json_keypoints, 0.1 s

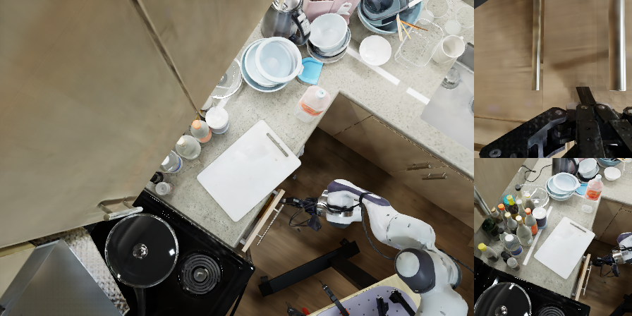R 559 29 -118, 49 75 -44, 40 25 88, 0. Camera 702 173 1436, 7 -3 -100, -44 -90 0
{"arm": {"points": [500.0, -61.6, -65.8, 555.1, 26.2, -127.1, 563.1, 31.2, -109.5]}}

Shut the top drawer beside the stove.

{"arm": {"points": [536.8, -50.2, -83.5, 601.0, 34.1, -140.7, 608.4, 38.3, -122.7]}}
